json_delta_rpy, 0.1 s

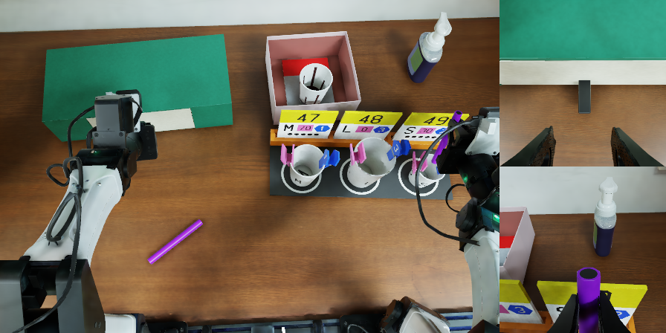R 356 -370 202, 94 -2 -35, -2 -100 1, 11. L 403 247 113, 60 5 -80, 9 -100 0, 36. Camera 26 38 897, 35 -2 -93, -4 -100 1

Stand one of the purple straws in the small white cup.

{"right": {"position": {"x": -1.7, "y": -0.2, "z": -6.9}, "grip": 0.06}}
